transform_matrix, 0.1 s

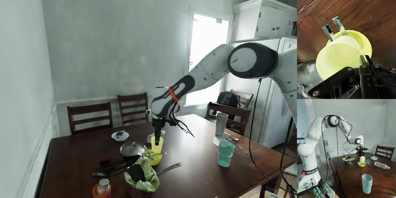R 640 -140 145, 2 0 -100, -54 84 -1, 4. Camera 190 546 622, 59 -77 -24, -79 -61 3
matrix: -0.840 -0.542 0.022 0.640 -0.542 0.841 0.003 -0.140 -0.020 -0.009 -1.000 0.145; gripper: 0.004

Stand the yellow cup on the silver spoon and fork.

matrix: -0.840 -0.541 0.031 0.651 -0.540 0.841 0.028 -0.134 -0.041 0.007 -0.999 0.150; gripper: 0.000
